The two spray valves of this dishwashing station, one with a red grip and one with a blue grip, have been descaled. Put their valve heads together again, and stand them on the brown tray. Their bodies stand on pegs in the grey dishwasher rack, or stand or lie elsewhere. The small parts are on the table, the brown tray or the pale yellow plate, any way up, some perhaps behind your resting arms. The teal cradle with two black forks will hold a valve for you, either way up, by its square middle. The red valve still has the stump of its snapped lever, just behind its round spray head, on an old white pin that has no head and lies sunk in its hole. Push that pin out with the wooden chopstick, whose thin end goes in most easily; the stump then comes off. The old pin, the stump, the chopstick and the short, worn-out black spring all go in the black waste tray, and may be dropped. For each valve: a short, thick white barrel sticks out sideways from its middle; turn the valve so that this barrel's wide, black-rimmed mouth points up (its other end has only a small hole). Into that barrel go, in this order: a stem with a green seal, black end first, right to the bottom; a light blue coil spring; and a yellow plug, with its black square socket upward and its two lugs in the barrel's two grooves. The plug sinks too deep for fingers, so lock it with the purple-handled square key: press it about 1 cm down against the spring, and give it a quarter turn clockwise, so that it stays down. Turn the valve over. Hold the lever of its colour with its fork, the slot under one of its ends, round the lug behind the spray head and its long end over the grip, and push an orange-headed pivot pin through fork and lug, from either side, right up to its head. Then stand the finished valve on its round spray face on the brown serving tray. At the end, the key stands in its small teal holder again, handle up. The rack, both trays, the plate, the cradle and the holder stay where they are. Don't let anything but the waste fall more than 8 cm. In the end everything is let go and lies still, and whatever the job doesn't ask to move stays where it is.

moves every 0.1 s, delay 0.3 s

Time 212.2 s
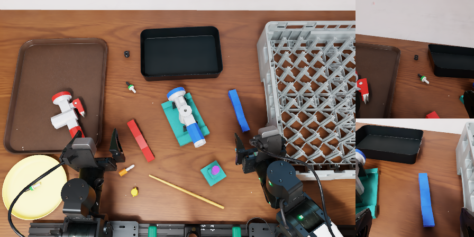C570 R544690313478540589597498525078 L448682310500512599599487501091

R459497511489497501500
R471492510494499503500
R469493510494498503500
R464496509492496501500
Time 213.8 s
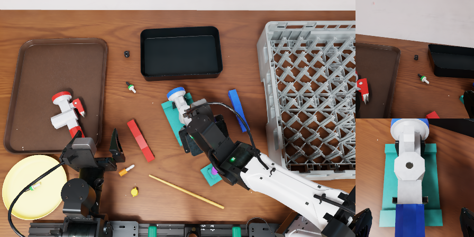C570 R511701321473573563592499540078 L448682310500512599599487501091

R490494512503499502500
R493493511
R494490509502500502500
R494489509503500502500
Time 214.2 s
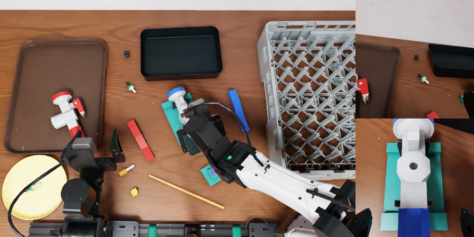C570 R510703321472573562591500541078 L448682310500512599599487501091

R494489509503500503500
R495490508502500502500
R496492507
R497495504
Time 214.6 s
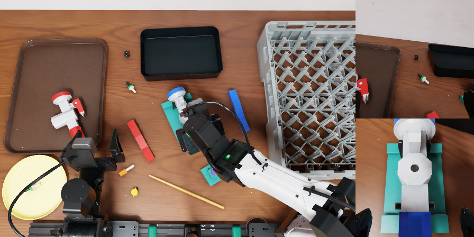C570 R509703322472573562591500541078 L448682310500512599599487501091

hold
hold
hold
hold
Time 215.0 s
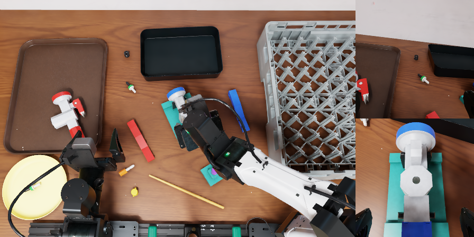C570 R508701324471572563591501541078 L448682310500512599599487501091

R498504506
R496508512501501500500
R495512515
R494513515
R496508510
R496507508
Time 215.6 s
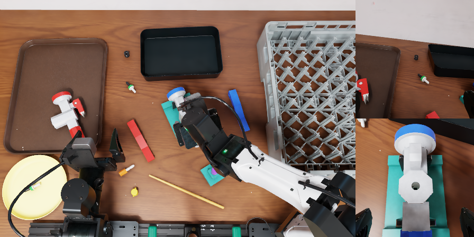C570 R507703327471571564592501540078 L448682310500512599599487501091

R496506508
R496507508
R497505505
R497504504
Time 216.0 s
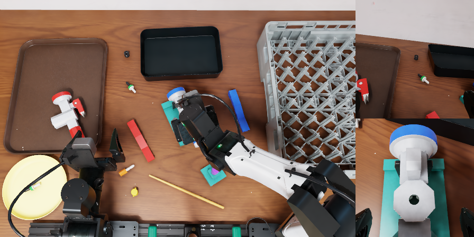C570 R505706331472571564592500540078 L448682310500512599599487501091

R496503505
R497505506
R497506506
R497506506
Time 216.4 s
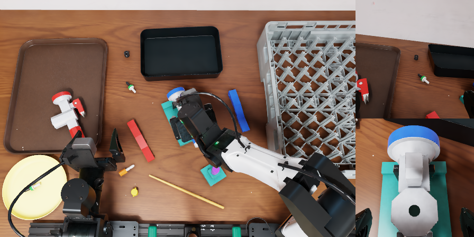C570 R505708332472572564592500540078 L448682310500512599599487501091

R498504504
R499502501
hold
hold
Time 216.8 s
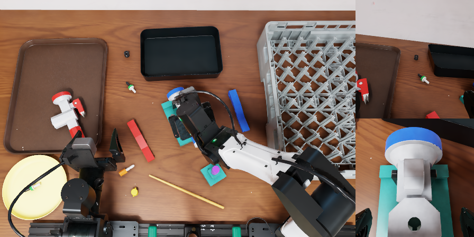C570 R504710334472572564592500540078 L448682310500512599599487501091

hold
R499499500501500501460
R500500500501500501460
R500501499500500500460
R502503498499500499461
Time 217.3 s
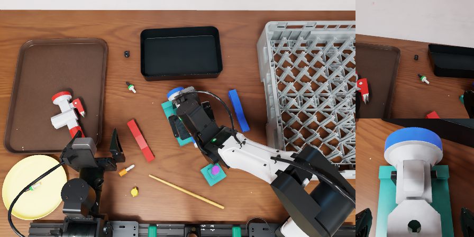C570 R504710334472571564592500540067 L448682310500512599599487501091

R502503498499500499464
R502503498499500499464
R502503498499500499464
R501497498500500500490
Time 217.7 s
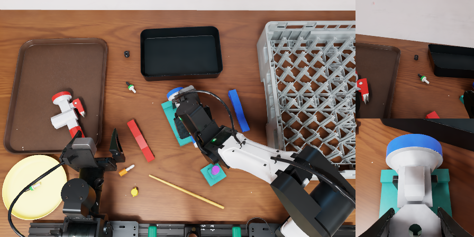C570 R503710335471570565592501540037 L448682310500512599599487501091

R500492499501499501490
R499488501
R499485502
R498479503
R498475504
R497470504503500503490
R497466504504500503490
R496461502505500504490
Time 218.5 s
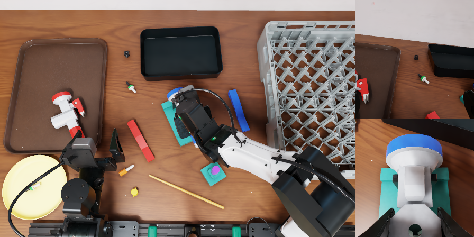C570 R504709335472572563591500541037 L448682310500512599599487501091

R495457501506500505490
R494462504507500505490
R493469507506501505490
R493475508506501505490
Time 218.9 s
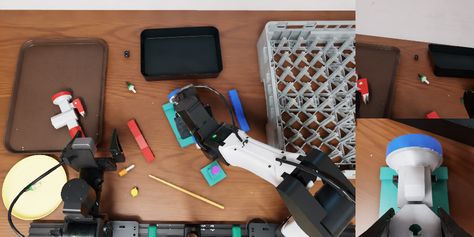C570 R505707333473575561591499541037 L448682310500512599599487501091

R493475508506501505490
R492475508506501505490
R492475508506501505490
R492475508506501505490
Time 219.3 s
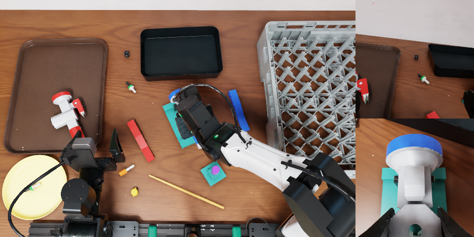C570 R505706333473575561591499541037 L448682310500512599599487501091

R492475508506501505490
R494476508506501504490
R496480506505501504490
R497486504504501503490
R499493502
hold
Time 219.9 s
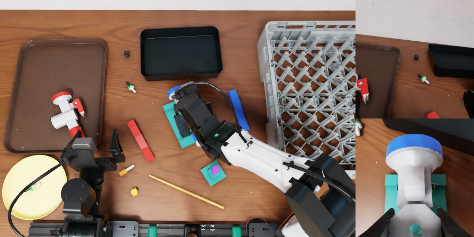C570 R504703334472573563591500541037 L448682310500512599599487501091

hold
hold
hold
R500488500499500501490
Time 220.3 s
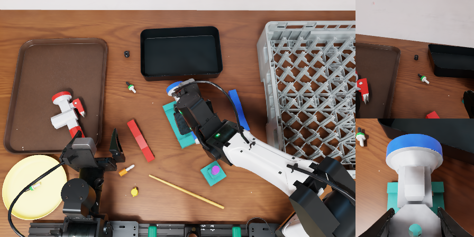C570 R503700335471570565592501540037 L448682310500512599599487501091

R502476501498501502490
R502475503494502509490
R502479505490503517490
R504492503485504520490
R505500500482504521490
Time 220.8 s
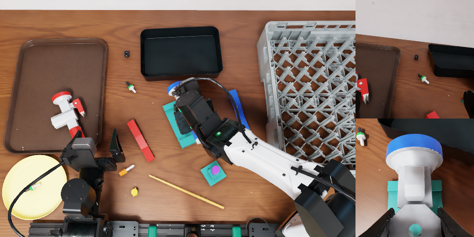C570 R504696335471571564592502540037 L448682310500512599599487501091

R501500498481503522490 L508492502500501495467
R499497498481502524490 L516485504499503490467
R498494498481502524490 L525479507498504483484
R498494498481502525490 L528469508500503478500
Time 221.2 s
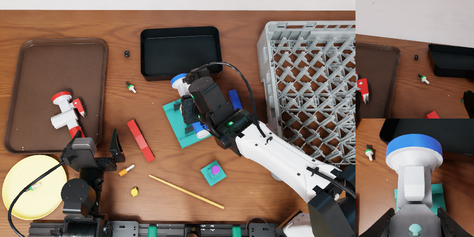C570 R507692337462573557592524530037 L449682310501513599599487501074

R498494497481501525490 L530465510501502475500
R498495496481501525490 L529469510500501473500
R498497495480501525490 L529473511499501472500
R498500493479501525490 L531475511499501471500
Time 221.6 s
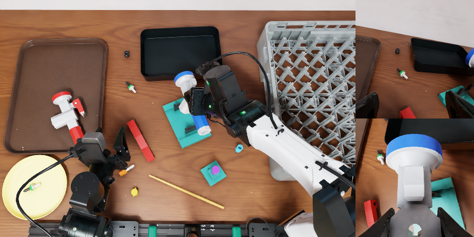C570 R508691339451572550587546520037 L459681312512517598596474493058

R499502492479501525490 L532477512499502471500
R499505491478501524490 L533479512498502471500
R500509490476500524490 L533480512498503470500
R501513488474500524490 L534479512498504469500
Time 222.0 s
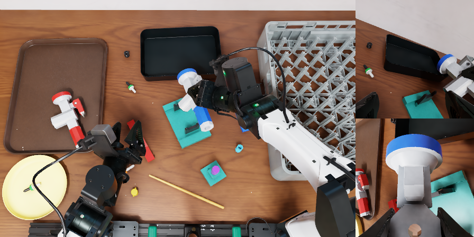C570 R510687340436564543572569505037 L472677314523515596585448488058

R500518487476499520490 L530480510499503472500
R500522485477498517490 L526482509499503475500
R499523485479498515490 L524483508499503477500
R501522487480498514490 L523483509499503478500
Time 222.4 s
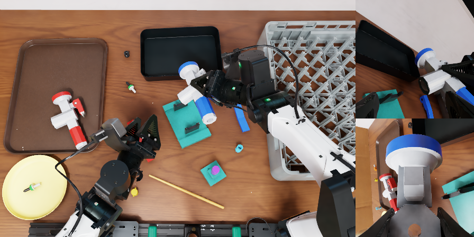C570 R511682342426554540557582494037 L481675317531512594569429486058

R503521488478499516490 L530487509499505476500
R504520489476499519490 L535490510499507474500
R503522488478498515490 L528495509497505481500
R502521487478498514490 L523504510496504487500
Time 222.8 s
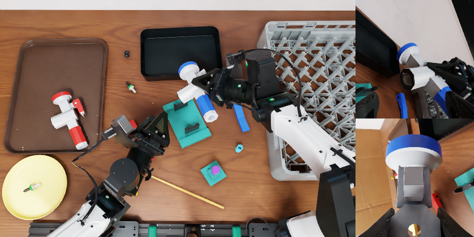C570 R511681342419547536544588484037 L488674318537506593552416485058

R501519488480498514490 L521497511499503488500
R502518489481498514490 L521501512499503490500
R503521488481497511490 L517500509499503493500
R503522488481497511490 L514496511500502495500
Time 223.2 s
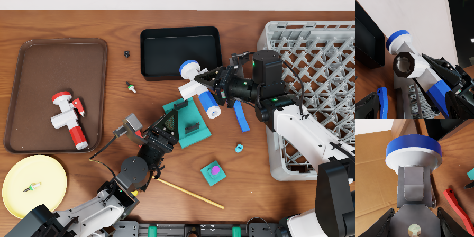C570 R512680344414538534529592473037 L496677321541503591537408486058

R503521489482497511490 L513492512501501496500
R503521490482497511490 L512490513502501497500
R503523489482497510490 L510491513502501498500
R504524489482497509490 L510491513502501498500
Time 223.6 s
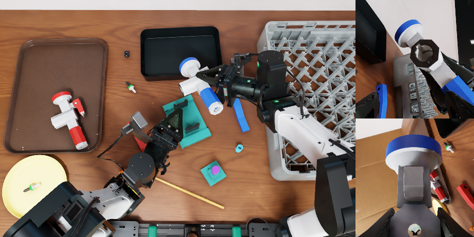C570 R512677345410528534516593466037 L499681323542505591534407489058

R505523490479498512490 L509491511503501498500
R507522491476499516490 L507490509503501498500
R506525490477498513490 L505490507503501498500
R505531487478497507490 L505489507503501498500
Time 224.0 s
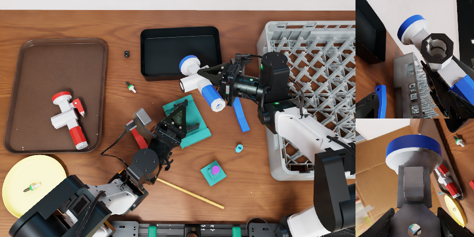C570 R513676345408521534508592462037 L500682325542505591534407489058

R503530488482496503490 L505489507503501498500
R503527489488496501490 L505489507503501498500
R503526490490496501490 L505491505
R503526491491496500490 L503495503
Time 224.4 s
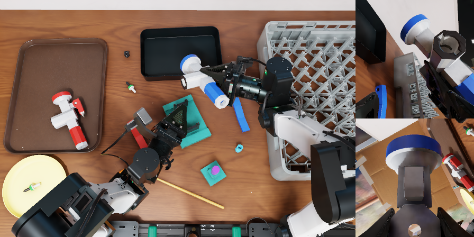C570 R513675345407514533496588452037 L501682325542505590534407489058

R502522492493497500490 L501498501
R501512494496498500490
R501504497
R500501499
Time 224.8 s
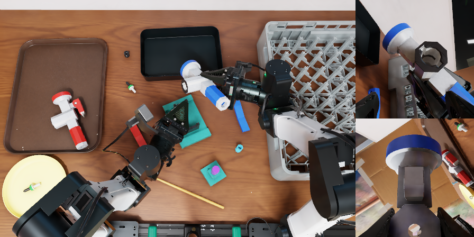C570 R514679344406515531496584446037 L502679327543502590532406487058

hold
hold
hold
L503497506500498501500
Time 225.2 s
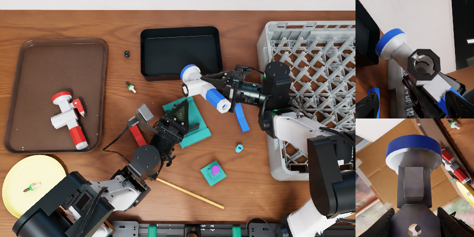C570 R514681343406516529497583444037 L502679327543502590532406487058

L507494510500497502500
L507494516500496502500
L505497518500495502500
L505501518500497502500
L504503517499498502500
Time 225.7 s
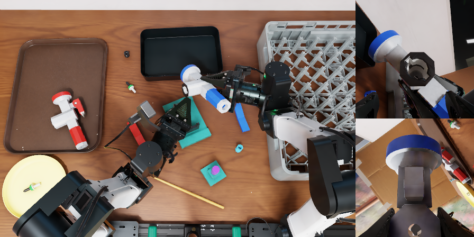C570 R514681343405516529497583444037 L504677329543501590533407486058

L503504513
L504503510
L504504509
L504505508
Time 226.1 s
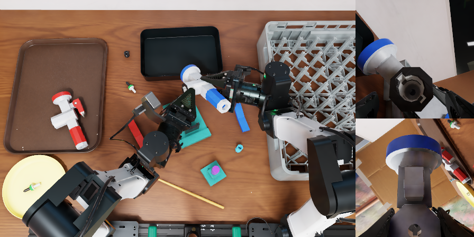C570 R514681343405516529497583444037 L506676335541501591534407486058

L504505508
L505505507
L503504505
L502503502
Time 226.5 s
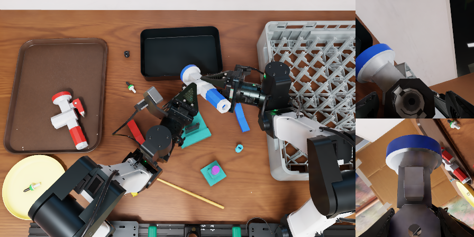C570 R514681343405516529497583444037 L507676338540500592534407486058

L501503501
L501503500
L500502500
L500503500
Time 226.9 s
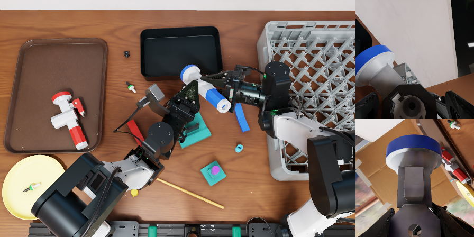C570 R514681343406516529497583444037 L508676340540501592534407486058

L500503500
hold
hold
hold
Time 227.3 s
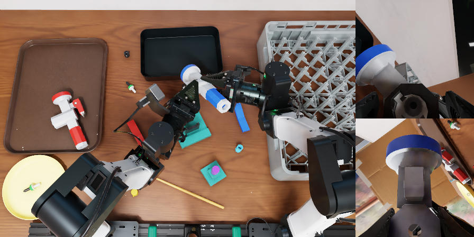C570 R514681343406516529496583444037 L508676340540502592534407487058

hold
hold
L500499500501500499460
L500499500501500499460
L500499500501500499463
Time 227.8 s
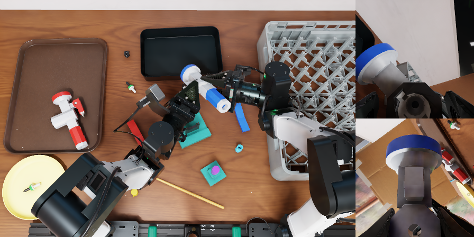C570 R514681343406516529496583444037 L508677340540502591535407487058

L500499500501500499464
L500499500501500499464
L500499500500500499464
hold
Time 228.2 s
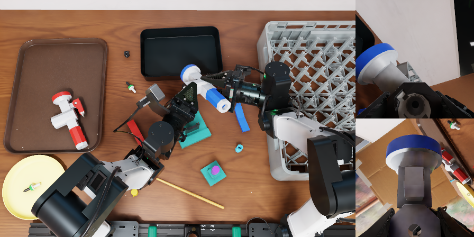C570 R514681343406516529496583444037 L508677340540502591535407487037

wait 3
R500500500500500500514
R500500500500500500512
R500500500500500500510
hold
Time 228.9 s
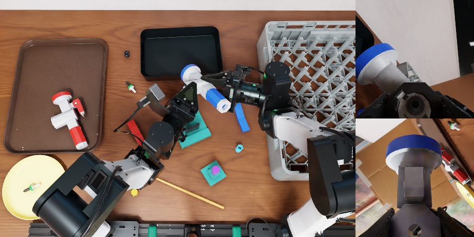C570 R514681343406516529497583444037 L508677340540502591535407487037

hold
hold
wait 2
R505495498501500500500
R510490496503500500500
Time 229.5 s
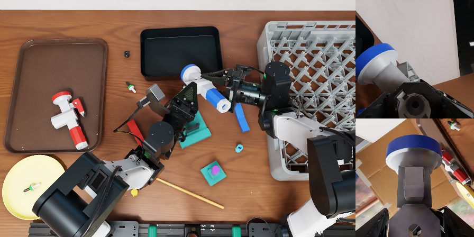C570 R514681343406516529497583444048 L508677340540502591534407487037

R524489492
R536488488503500500500
R531488489504499500500
R530484490504501500500 L500497499501501503490
R532481491503503499500 L499496498501502506490
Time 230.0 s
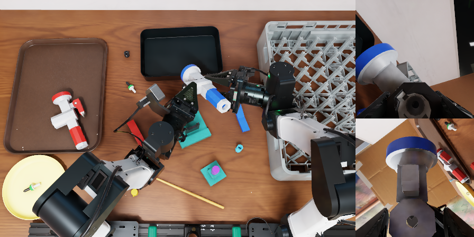C570 R521681342406517530496581441048 L508677340540502591534407487037

R539477492503506499500 L499492497501502508490
R539472496505508498500 L499489497503504511490
R538470498504509498500 L500489497503505513490
R537467500504510497500 L501492498503505515490
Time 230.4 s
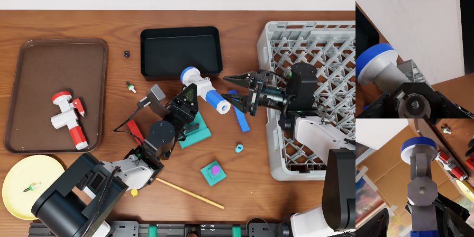C570 R530679340408518534493579439048 L508679339541507591538408490037

R526470503507507497500 L502490499504505511490
R514474504510504497500 L503487500505506514490
R505482503508501498500 L503487500504507518490
R503487503506501499500 L503487499504509522490
